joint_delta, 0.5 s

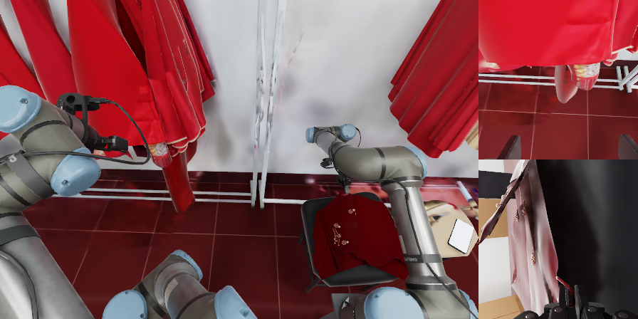R joints -89 -163 -47 -122 85 -92, 556 -486 39, -88 -7 -48, 47 3 -88, 10. L joints -45 -54 -109 -84 72 41, 378 408 588, 49 1 -87, 1 -100 -1, 88. Camera -80 36 1106, 62 1 -78, -1 -100 -2

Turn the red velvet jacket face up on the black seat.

R500499499502501500492
